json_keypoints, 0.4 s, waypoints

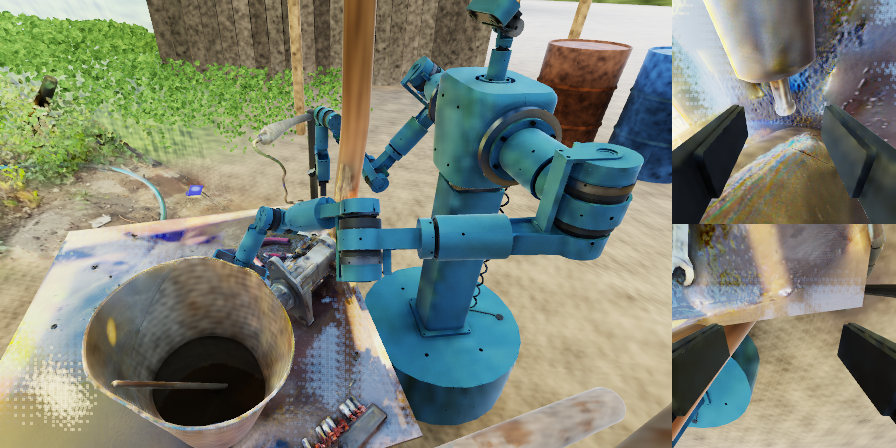R 384 -422 132, 1 -1 -100, 1 -100 1, 72. L 709 147 97, 49 12 -87, -87 16 -47, 50. Camera 476 858 835, -9 -82 -56, -99 11 0
{"right": {"points": [382.2, -421.0, 252.2, 383.3, -376.4, 131.7, 384.1, -468.3, 132.8]}, "left": {"points": [650.6, 132.9, 200.8, 678.9, 152.4, 80.7, 739.4, 141.6, 113.3]}}

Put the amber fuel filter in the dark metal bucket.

{"right": {"points": [382.3, -420.9, 252.4, 383.4, -376.3, 131.9, 384.2, -468.3, 133.0]}, "left": {"points": [655.0, 129.5, 187.3, 681.9, 149.5, 66.9, 743.2, 142.2, 99.6]}}
